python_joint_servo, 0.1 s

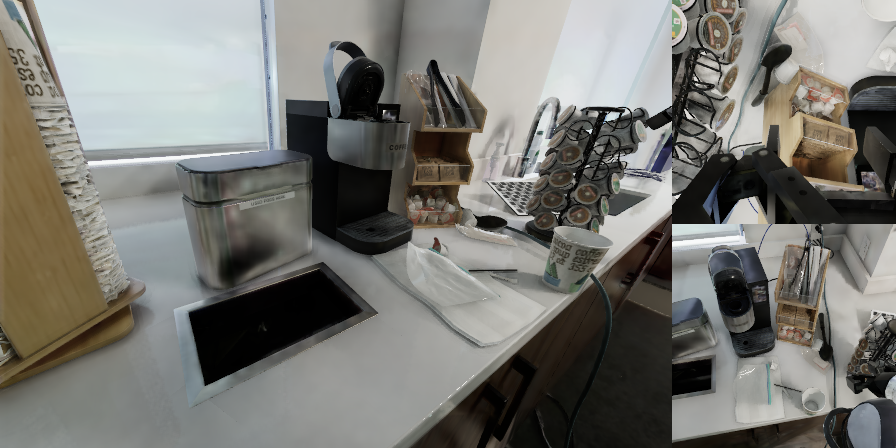R joints -8 -49 -36 -153 4 142 -49, 365 -267 313, 66 5 -75, -8 100 0, 64. Camera 270 487 329, 74 -53 -42, -57 -82 4
arm.servo_j([-0.145, -0.856, -0.628, -2.665, 0.062, 2.475, -0.853])
arm.gripper.move(0.064)

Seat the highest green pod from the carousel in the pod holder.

arm.servo_j([-0.137, -0.904, -0.735, -2.663, 0.069, 2.504, -0.959])
